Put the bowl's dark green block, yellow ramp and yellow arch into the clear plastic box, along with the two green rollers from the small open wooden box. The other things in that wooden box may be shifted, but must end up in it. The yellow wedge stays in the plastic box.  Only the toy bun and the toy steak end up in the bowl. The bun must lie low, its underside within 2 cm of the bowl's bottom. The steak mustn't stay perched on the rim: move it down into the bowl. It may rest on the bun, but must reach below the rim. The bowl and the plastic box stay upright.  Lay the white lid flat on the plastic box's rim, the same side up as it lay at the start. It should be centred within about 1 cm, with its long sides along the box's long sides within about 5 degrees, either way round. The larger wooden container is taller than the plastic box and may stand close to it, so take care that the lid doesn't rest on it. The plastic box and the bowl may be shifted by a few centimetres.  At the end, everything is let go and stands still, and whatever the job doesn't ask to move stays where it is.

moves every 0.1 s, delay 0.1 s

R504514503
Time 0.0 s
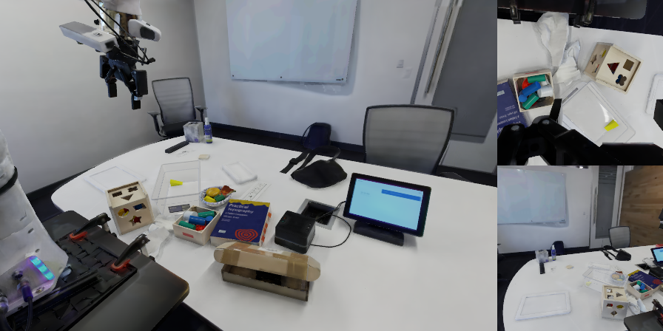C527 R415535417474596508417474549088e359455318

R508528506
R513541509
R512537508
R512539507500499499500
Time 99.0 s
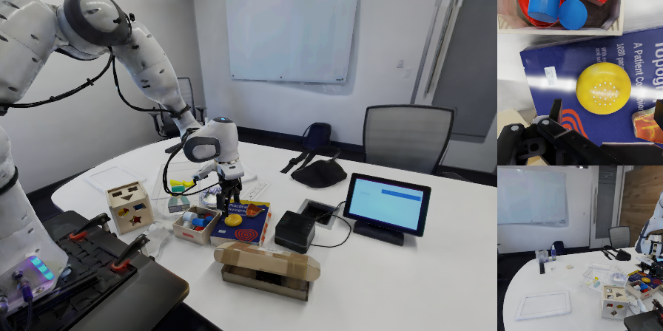C527 R480642436501600498542502591088e411489407

R501507502502501502500
R500505503
R498503505
R497502505
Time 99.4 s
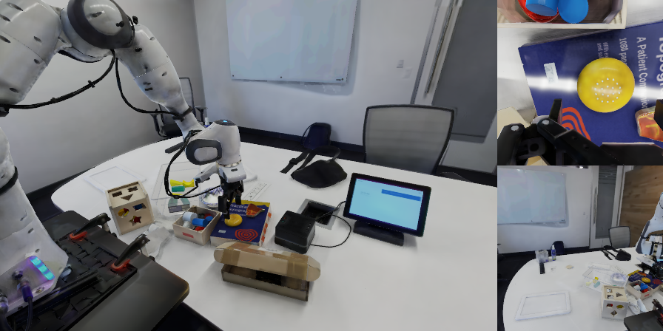C527 R482643435501600498543502590088e413490407

R497502505
R497502503
hold
hold
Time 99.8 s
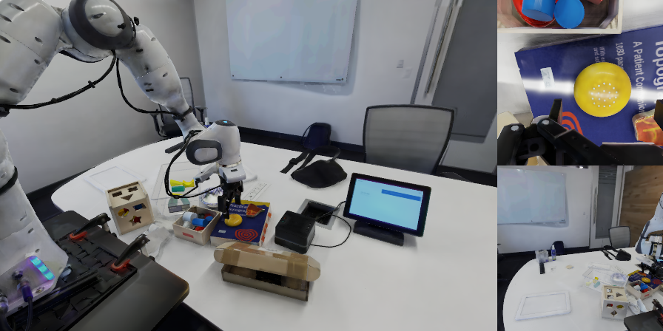C527 R481644436500600499543501590088e413490407

hold
hold
hold
hold
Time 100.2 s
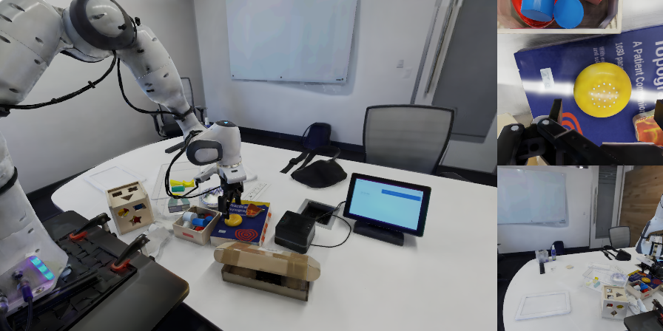C527 R481644436499600500543501590088e414491406

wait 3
R501507500
R501514500
R501515500
R502519500
R504519501
R504518501
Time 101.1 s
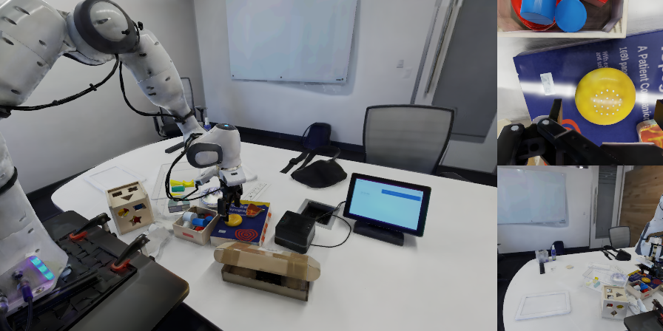C527 R480647436498600499543502591088e415493407

R505515501
R504513501
R504512501
R503512501
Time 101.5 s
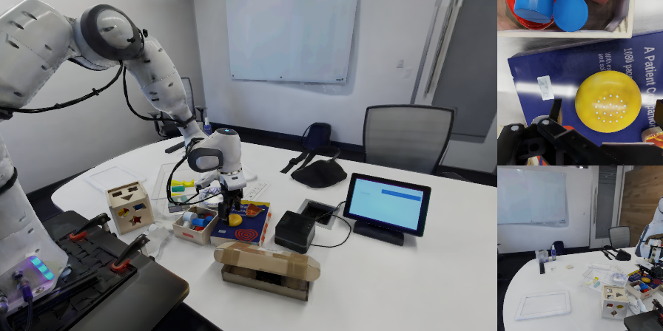C527 R480651436498600499542502591088e416496408

R502512501
R502511501
R502508501
R503506501
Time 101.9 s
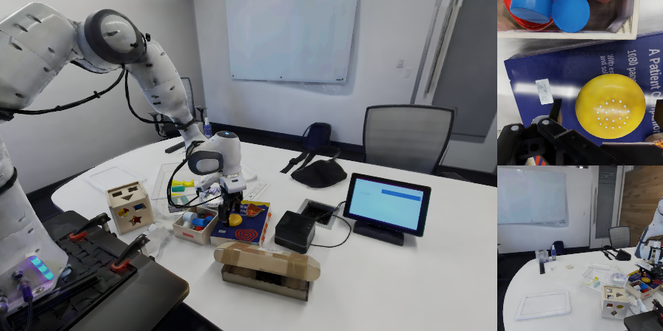C527 R480653435498600498542502591088e417497408

R503504501
R503503501
R503503501
R503503501
R502503501501501499460
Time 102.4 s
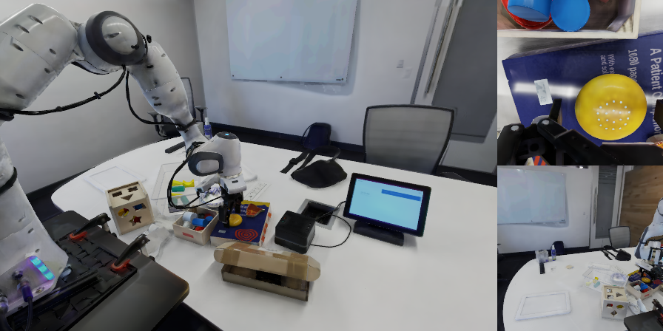C527 R480654435498600499542502591088e417498408

R501502501501501499460
R500501501501501499460
R500500501501500500460
R499497500500500500460
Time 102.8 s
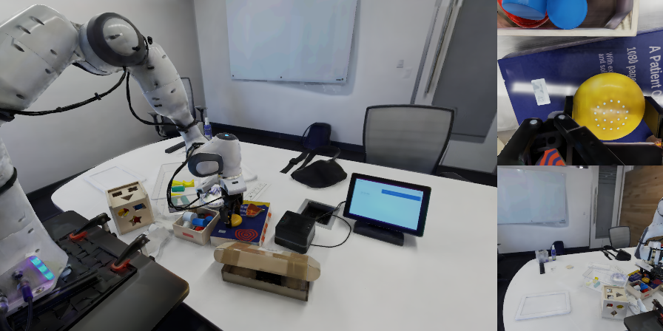C527 R481655436499600499543501590068e418499408

R499497500500500500460
R499497500500500500460
R499497500
R499497500
R499497500
R499497500
R499497500
R499497500
R499498500
R499498500
R495491498
R491484496
R486473505
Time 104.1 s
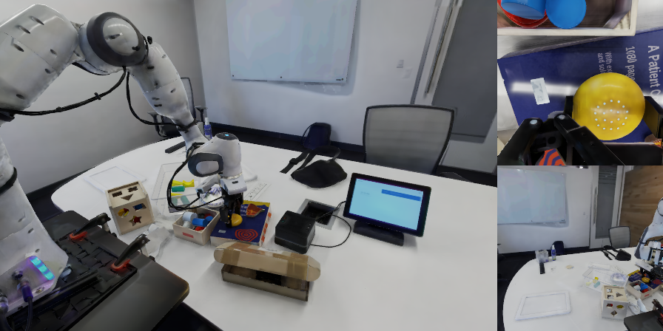C527 R481654436500600500543500590068e417498408

R481464514
R478464526499498500490
R477469533498497501490
R477475535497497501490
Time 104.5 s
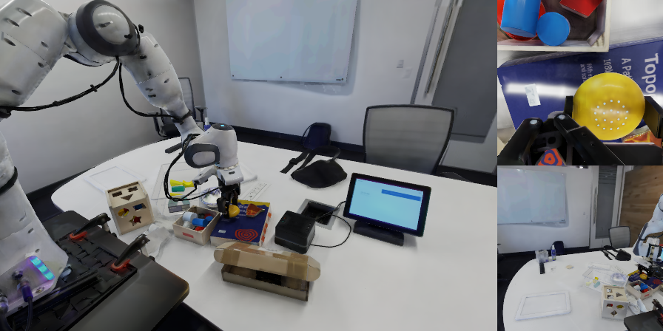C527 R478646443501600502541498591068e413493408

R484485522497498501490
R488491523496497501490
R490495526496496501490
R489496533496495501490
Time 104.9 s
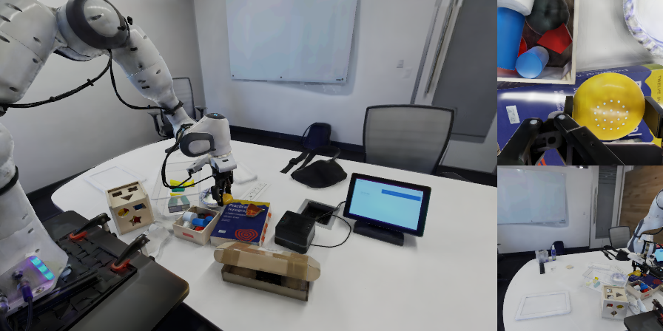C527 R472641453500600503536497593068e407490410

R493498527496496500490
R491503529496496500490
R491509530495495499490
R489514535495494499490
